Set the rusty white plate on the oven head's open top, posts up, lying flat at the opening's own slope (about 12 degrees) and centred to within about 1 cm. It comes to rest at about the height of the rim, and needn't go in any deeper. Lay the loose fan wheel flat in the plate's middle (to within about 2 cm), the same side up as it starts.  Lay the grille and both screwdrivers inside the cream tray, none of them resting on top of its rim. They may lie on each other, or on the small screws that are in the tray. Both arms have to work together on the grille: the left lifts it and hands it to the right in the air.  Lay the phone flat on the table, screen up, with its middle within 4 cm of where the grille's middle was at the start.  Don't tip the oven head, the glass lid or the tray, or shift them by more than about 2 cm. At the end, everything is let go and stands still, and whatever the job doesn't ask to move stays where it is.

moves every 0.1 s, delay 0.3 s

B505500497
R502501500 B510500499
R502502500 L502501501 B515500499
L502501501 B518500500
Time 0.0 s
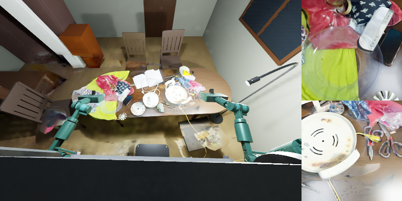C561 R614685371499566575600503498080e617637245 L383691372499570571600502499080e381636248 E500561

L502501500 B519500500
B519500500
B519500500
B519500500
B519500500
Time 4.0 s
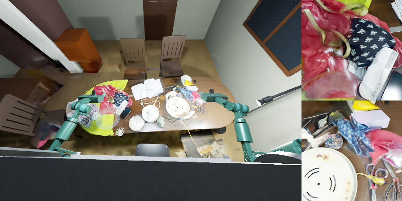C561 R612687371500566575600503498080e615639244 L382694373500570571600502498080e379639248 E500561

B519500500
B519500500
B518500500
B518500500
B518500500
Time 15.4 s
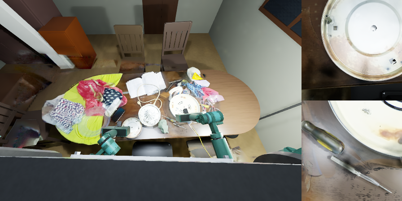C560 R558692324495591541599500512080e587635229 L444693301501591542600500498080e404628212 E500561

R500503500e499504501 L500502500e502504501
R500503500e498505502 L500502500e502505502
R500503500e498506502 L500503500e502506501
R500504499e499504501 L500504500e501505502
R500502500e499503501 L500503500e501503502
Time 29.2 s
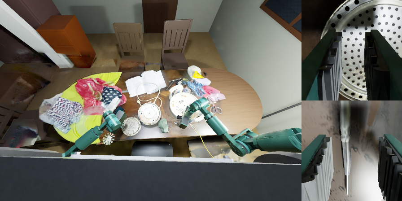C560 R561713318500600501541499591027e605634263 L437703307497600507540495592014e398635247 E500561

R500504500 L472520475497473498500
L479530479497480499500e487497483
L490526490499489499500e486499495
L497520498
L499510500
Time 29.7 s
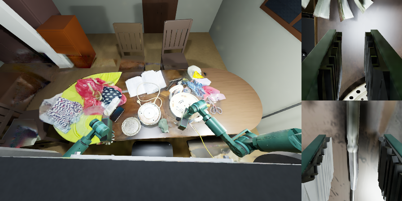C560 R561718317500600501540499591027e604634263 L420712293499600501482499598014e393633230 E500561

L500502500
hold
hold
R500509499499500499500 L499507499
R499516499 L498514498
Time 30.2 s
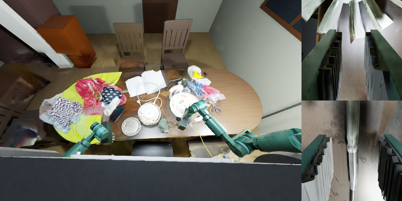C560 R561718317500600501540499591027e604634263 L418719291499600500477500597014e390633229 E500561

R499515500 L499509498
R500513500
R500507501 Le493501504
Le493501505
hold
hold
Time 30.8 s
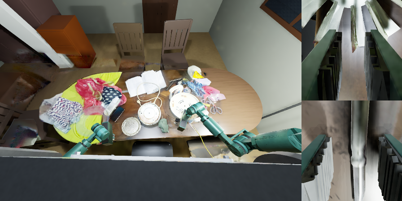C560 R561725316501600499540500591026e603634263 L418722291499600500477500597014e389633229 E500561

hold
hold
hold
hold
hold
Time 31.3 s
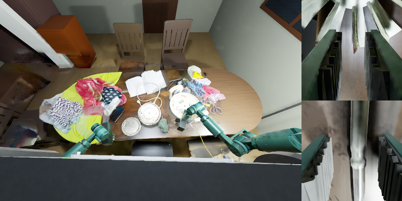C560 R561725316501600499540500591027e602634263 L418722291499600500476500597014e388633230 E500561

hold
R500501500 L500501500499501499500
R500503501500499501500 L500503500
R500502501 L500504501
L500500500
L500500500
hold
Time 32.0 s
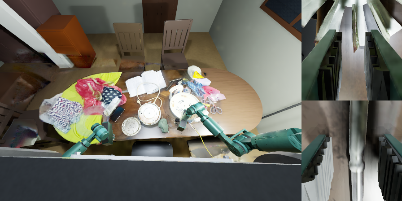C560 R561725317500600500540500592026e602634263 L418723291500600499477501597014e387633230 E500561

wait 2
L500501499
L499502499500500501500
L499502500
L500502500
L500502500
L501502500
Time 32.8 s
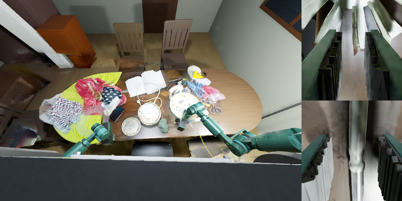C560 R561725317500600500540500592026e602634264 L418724291500600499477501597014e387633231 E500561

L501503500e493500502
L500503500e492500503
L499503500
L500500500
L500500500
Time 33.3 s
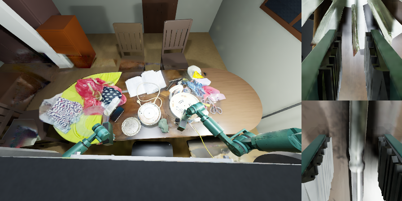C560 R561725317500600500540500592026e602634264 L418724291499600500477500597014e386633231 E500561

L500500500
L500499499
hold
R500500500500500500473 L500500500500500500486
R500500500500500500473 L500500500500500500486
R500500500500500500483 L500500500500500500494
R500500500500500500490 L500500500500500500494
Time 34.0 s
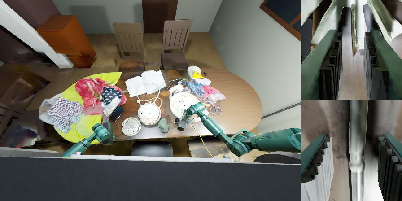C560 R561725317500600500540500592022e603634263 L418724291499600500477500597010e386633232 E500561

R500500500500500500490 L500501500500500500494
R500500500500500500490
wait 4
R500489500 L500491500
R500477500 L500482500
R500461500 L512476505502507500495
R501447500 L524472510503514500495
R503442502500502500490 L535476515504520500495
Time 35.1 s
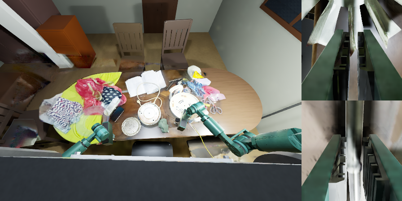C560 R560722317500600500540501592010e603634264 L418722291499600500477500597005e386633232 E500561

R505441505500504500490 L543482520506525500495
R518454518500516500490 L545483521506526500495
R529466531501528500490 L546483521506526500495
R535482536500532500490 L546483521506525500495
R537494538500534500490 L546482522506525500495
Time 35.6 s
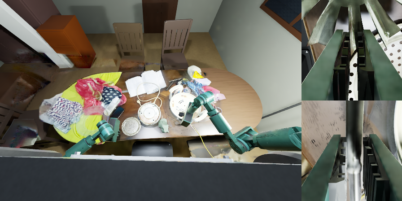C560 R562694319499600499546501589010e605633267 L435710298501600507511493599005e390634239 E500561

R537497538500535500490 L546482522506526500495
R537497537500535500490 L545483521506526500495
R537496538500534500490 L545483521506525500495
R537497538500534500490 L546482521506525500495e516493539
R537505538501534500490 L546482521506525500495e516491540
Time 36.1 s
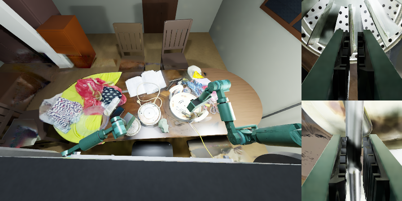C560 R582687337499600499590501544010e604631276 L459701308506598516558483580005e400635254 E500561

R536513537501534500490 L545482523506526500495
R524534525500523500490 L545487521506526500495
R513551514500511500490 L546491521506525500495
R506553505500505500490 L530508517504515500495
R501549500 L516524513502506499495
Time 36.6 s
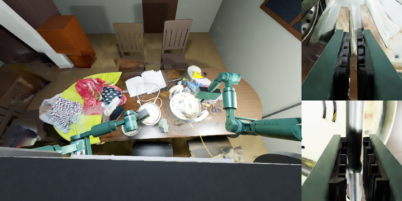C560 R600689355499600500599501486010e602627287 L482693318514597521586477545005e409631271 E500561

R500534500 L506522507e500496511
R500522500 L501515504e498496511
R500510501 L501507502
R501502501 L499502500
hold
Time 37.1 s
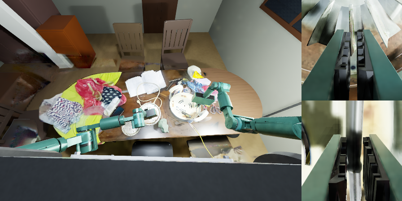C560 R603715359499600500597501476010e602625290 L496699325521595522595474520005e416626281 E500561

hold
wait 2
R500502500 L501502501
R500503500 L501503502
R501503500 L501503501
R500504500 L501503501e500497508
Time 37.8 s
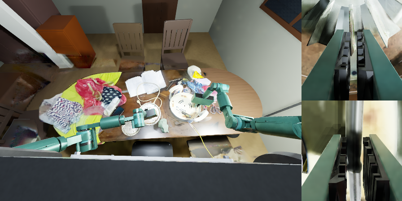C560 R603716359499600500597501476010e602625291 L496700325521595523595474520005e416626282 E500561

R500504500 L500503501e499496509
R500503500 L500503502
R500503500 L500504501
R500503501 L500504500
L500504500
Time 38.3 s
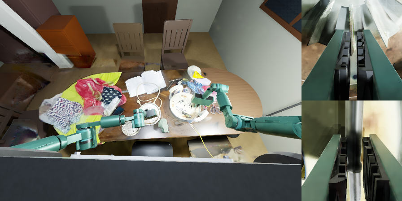C560 R604718359499600500597501476010e602624291 L496702326521595522595475520005e415625284 E500561

L500500500
L500500500
hold
hold
hold
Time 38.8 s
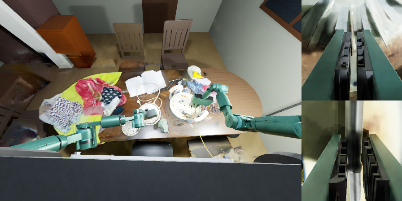C560 R603719359499600500597501476010e602624292 L496703326521595523595474520005e416625284 E500561

hold
R500500500500500500514 L500500500500500500514
R500500500500500500509 L500500500500500500510
R500500500500500500505
hold
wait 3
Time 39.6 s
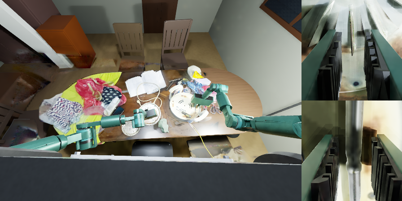C560 R603719359499600500597501476019e602624291 L496703326521595523595474520014e415625284 E500561

R500489500 L498492498
R499478499 L496484496
R486470489500499500521 L482484493499502501521
R472464481500497500521 L466488491497503503521
R461468472500496500512 L456498491496504505513
R456474469500496500500 L450508492495505506500
R454476467499496500500 L448510492495506506500
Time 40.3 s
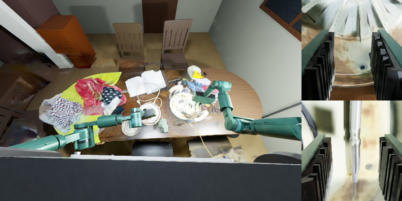C560 R601708357500600501597500477033e600626287 L491697324520596521595476519028e410626285 E500561

R454476467499496500500 L447510493495505505500
R453476467500495500500 L449510492495505505500
R453475468500495500500 L449510492496506506500
R454475468500496500500 L448509493496505506500
R454475467500495500500 L447510493495505506500e469500491
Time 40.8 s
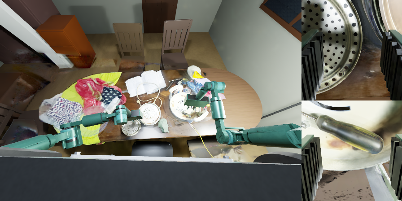C560 R577693341500600500599500485040e588630274 L465700320512599511599487510035e391628285 E500561

R454475468500495500500e489498489 L452516492495505505500e474500489
R453475468500496500500e492498494 L456522492496504505500
R459477471500495500500 L472527496497503503500
R464480475500496501500 L488532498
R474486482e496497503 L496525498
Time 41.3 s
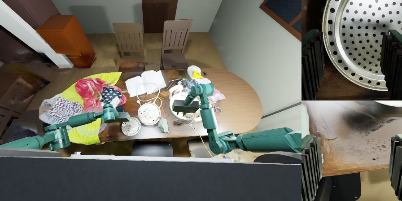C560 R551680323501600500600499492040e576629265 L438707317502600502600498500035e376627283 E500561

R483491488500498500500e505500510 L499516499
R493496495 L500508500
L500502500
hold
hold
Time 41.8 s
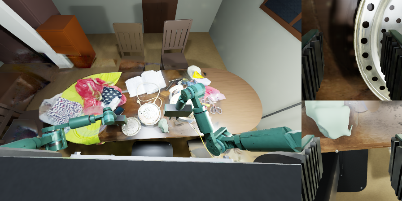C560 R537671314500600500600500497040e573627264 L432719315500600499600500499035e373627281 E500561

L502508499500500501478
L504515497500500501478
L503509498500500500487
L501502500
hold
